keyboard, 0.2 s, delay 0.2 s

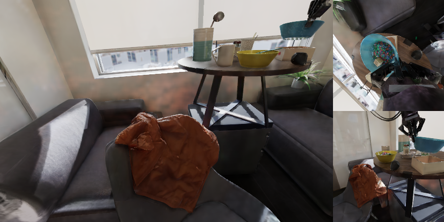R 686 -22 765, 2 96 29, -33 28 -90, 4. Camera 148, -3 47 88, 100 6 0

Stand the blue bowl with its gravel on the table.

> a52 r2 s20 i1 q1 l1 x4
